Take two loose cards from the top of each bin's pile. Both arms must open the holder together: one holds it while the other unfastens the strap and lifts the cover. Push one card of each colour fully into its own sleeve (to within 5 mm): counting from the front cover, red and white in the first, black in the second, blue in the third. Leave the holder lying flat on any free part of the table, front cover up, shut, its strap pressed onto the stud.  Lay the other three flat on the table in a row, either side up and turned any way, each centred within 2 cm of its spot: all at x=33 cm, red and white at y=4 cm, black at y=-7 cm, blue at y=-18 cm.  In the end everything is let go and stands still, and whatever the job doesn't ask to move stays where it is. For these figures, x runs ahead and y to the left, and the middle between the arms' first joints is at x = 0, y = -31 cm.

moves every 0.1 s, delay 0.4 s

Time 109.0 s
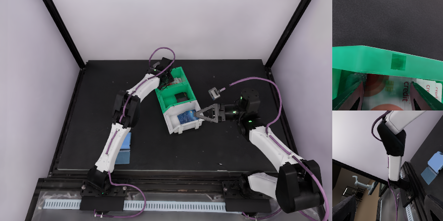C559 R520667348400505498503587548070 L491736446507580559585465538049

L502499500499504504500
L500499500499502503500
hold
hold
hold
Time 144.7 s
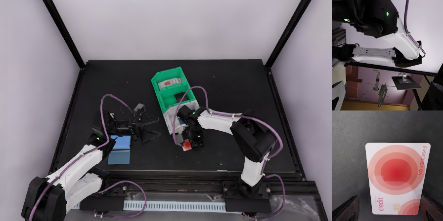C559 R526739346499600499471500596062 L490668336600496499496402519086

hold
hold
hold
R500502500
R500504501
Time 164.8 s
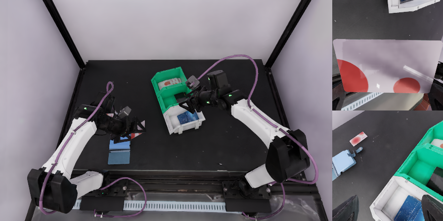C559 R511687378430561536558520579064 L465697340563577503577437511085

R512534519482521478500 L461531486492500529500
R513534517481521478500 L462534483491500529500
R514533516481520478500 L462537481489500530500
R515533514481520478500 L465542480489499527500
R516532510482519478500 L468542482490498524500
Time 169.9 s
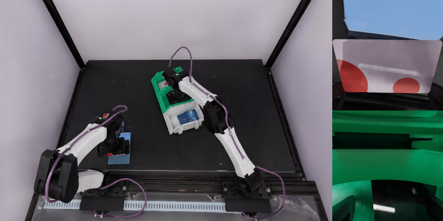C559 R511737409510597522594483531072 L436732331498600493599503516085

R499489504503500502500
R499489503
R500491502
R501496501
R502502500
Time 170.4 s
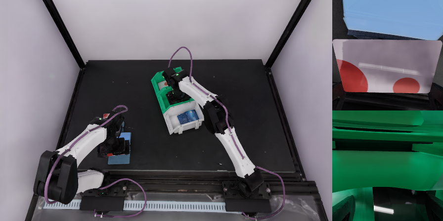C559 R510737410509597523593483533072 L436732331498600493599503516085

R502505499
R502505499
R501505499
R501505498
R501505498
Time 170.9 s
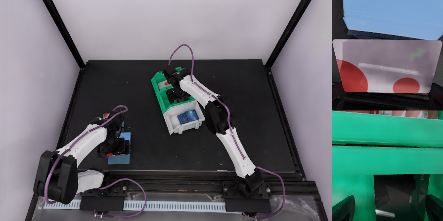C559 R510733411507596526593484532072 L436732331498600493599503516085

R500505498
R500504499
R500504499
R500503499
R500503499
R500503499
R500503499
R500503499
R495504498498501502488 L500502500
R491505498497502505488 L501503500
R490505497497503506492 L501503500
R488506497497504506500 L501504501
R488506497497504507500 L501505501
R490507498498503505500 L501507501
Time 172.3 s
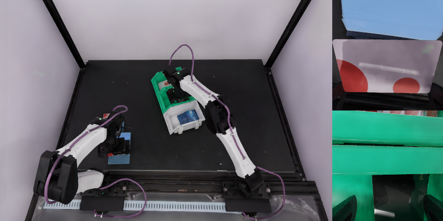C559 R510733411507596526593484532064 L436732331498600494599503516085

R492508499498502504500 L501508501
R493509500499501503500 L502508502
R494511500499501503500 L502507502
R494510500 L502505502
R494509500 L501503501
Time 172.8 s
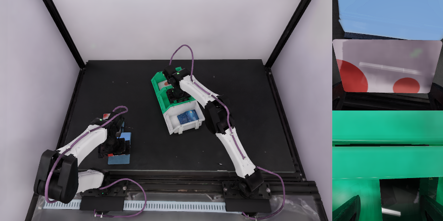C559 R508734410504597523595489530060 L436734331498600494599503516085

R495508499 L501502501
R495507499
R495507499
R495507499
R496507499
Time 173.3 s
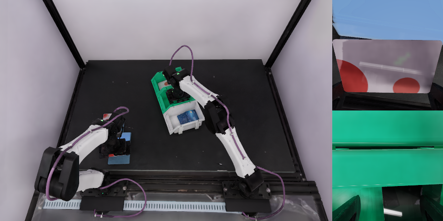C559 R508735410503597523595490529060 L437736332498600494599502516085

R498507499
R499505499
R500503499
R500502499
R500502499
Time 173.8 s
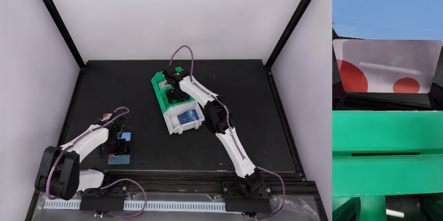C559 R507736410502597523596492528060 L437736332498600494599503516085

R500503499
R500502499
R500502499
R500502499
R500502499
R500502499
R500502499
R500502499
hold
R500501499499500500488
R501499499499500500488
R500499499499500500481
R498498499499500500488
R497498498499499501492
R495498497
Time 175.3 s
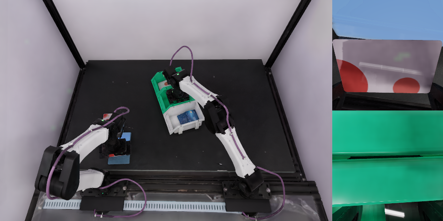C559 R507736411502597523596491528053 L437736332498600494599503516085

R495491497
R494484497
R494484497
R495484497
R497485497
R498485498
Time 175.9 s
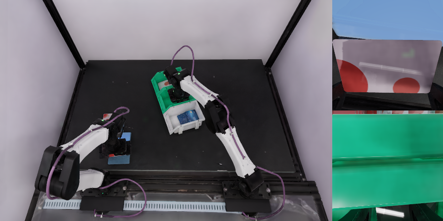C559 R509736411503597523596491527037 L437736332498600494599503516085

R498485499
R498485499
R497486500
R498489501
R498492501
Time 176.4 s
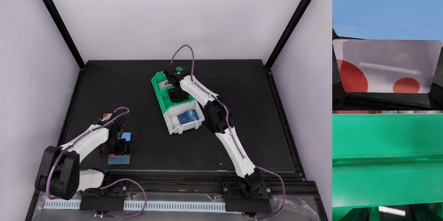C559 R508736411502598521596492527037 L437736332498600494599503516085

R499494501
R499494502
R500495502
R500495502
R500496502
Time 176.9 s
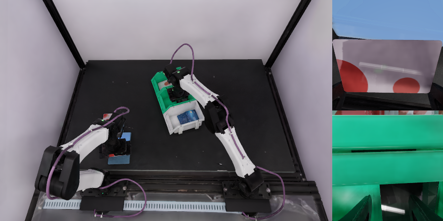C559 R507734410502598520596493528037 L437736332498600494599503516085

R500496502
R500496502
R500496502
R500496502
R500496502
R500496502
R500496502
R500496501
R500497501
R500497501
R500497501
R500498501
L500501500
L500502500
R504502500500500499535 L500503500
R506503501500499499534 L500504501
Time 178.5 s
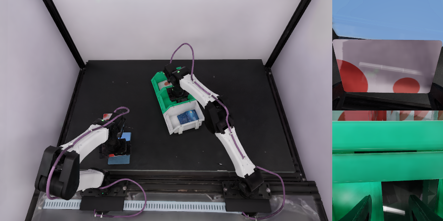C559 R507733410501598521596493528037 L437736332498600494599503516085

R506503500500499499522 L500503501
R508503501 L500504502
R510503503 L500504502
R509503503 L500503502
R506503502 L500502502
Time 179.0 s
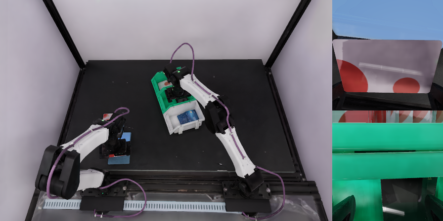C559 R507733410501598522595492529071 L437737332498600493599503516085

R507504502 L500501502
R507504502
R507503501
R507503502
R506503501
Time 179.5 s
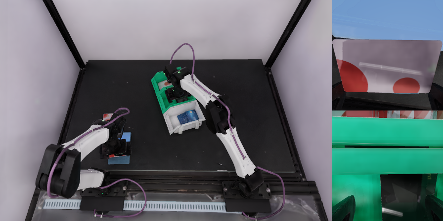C559 R507733410501597523595492531071 L437738332498600493599503516085

R504502501
hold
hold
hold
hold
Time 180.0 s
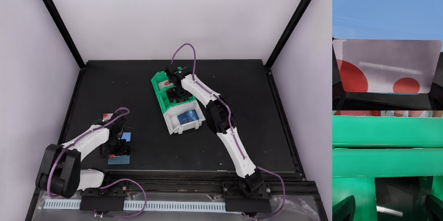C559 R509733410501597522595492530071 L437738332498600493599503516085

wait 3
R500504499500499497500
R501507500501499496500
R501508500501499495500
R503511501501500495500 L500500501
R502514500501500494500
R501514499501500495500
R499517499500500496500
R498519497499499496500 L500499502
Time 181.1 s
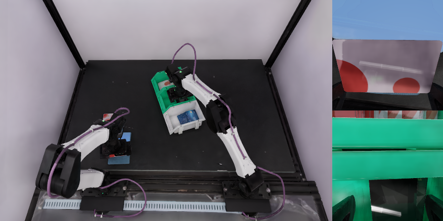C559 R510733411503597523595490529071 L437738332498600493599503516085

R498517497499499497500 L500499502
R498517497498499497500
R498518496498499497500
R498517496498499497500 L500499502
R498517496498499497500 L500499502
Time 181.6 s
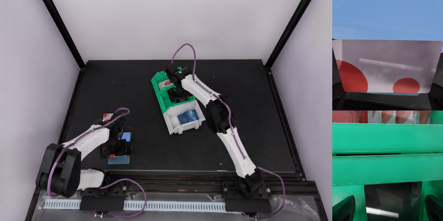C559 R511733412506596526595486529071 L437738332498600493599503516085

R498517496498499498500 L500499502
R499516497
R501515497
R502509499
R502503500
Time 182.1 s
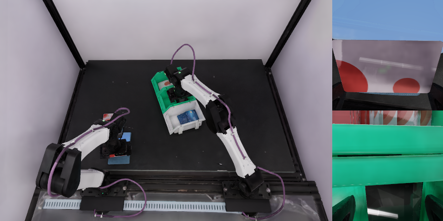C559 R511734412507596526595486529071 L437738332498600493599503516085

hold
hold
hold
hold
hold
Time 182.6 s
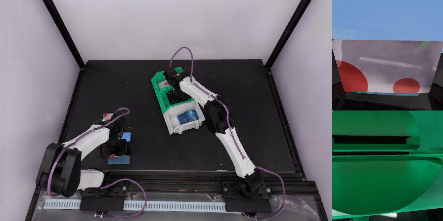C559 R510738411508597525594485530071 L437738332498600493599503515085

hold
hold
L500499502
L500499502
L500499502
L500499502
L500499502
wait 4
L500500501
hold
